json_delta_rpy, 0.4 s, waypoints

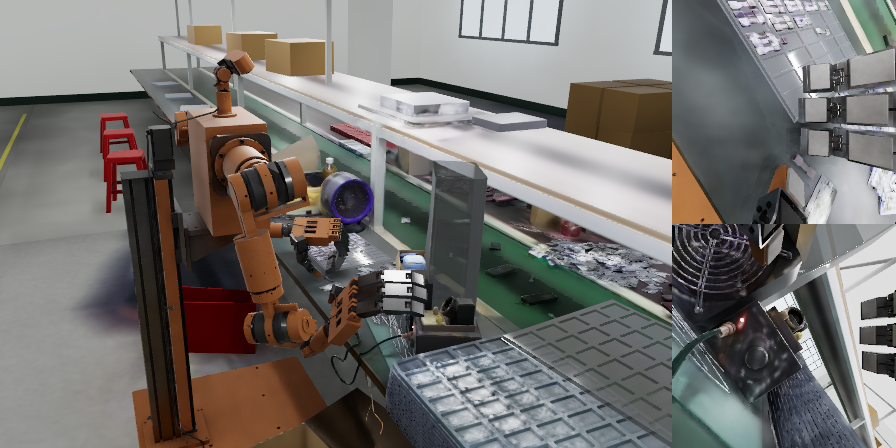R 328 -435 143, 94 -1 -33, 0 100 -2, 114, tips -129 -30 147, -226 -162 111, -204 -195 108, -176 -221 95. L 312 59 23, -6 12 -99, 94 35 -1, 29, tips -133 64 125, -125 97 123, -101 123 123, -78 148 112. Camera -330 -1656 860, 35 87 -34, 93 -37 0

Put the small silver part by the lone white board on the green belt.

{"right": {"position": {"x": 0.0, "y": -0.1, "z": 0.1}, "thumb": {"thumb_x": -0.1, "thumb_y": 0.0, "thumb_z": 0.0}, "index": {"index_x": 0.9, "index_y": 0.5, "index_z": 0.7}, "middle": {"middle_x": 0.3, "middle_y": 0.2, "middle_z": 0.3}, "ring": {"ring_x": 0.3, "ring_y": 0.2, "ring_z": 0.3}}, "left": {"position": {"x": 2.7, "y": -5.1, "z": -7.7}, "rotation": {"roll": -0.9, "pitch": -1.0, "yaw": 2.5}, "grip": 0.23, "thumb": {"thumb_x": 0.1, "thumb_y": -0.2, "thumb_z": 0.2}, "index": {"index_x": 0.4, "index_y": -0.4, "index_z": -0.1}, "middle": {"middle_x": 0.1, "middle_y": -0.4, "middle_z": -1.5}, "ring": {"ring_x": 0.2, "ring_y": -0.2, "ring_z": 0.0}}}
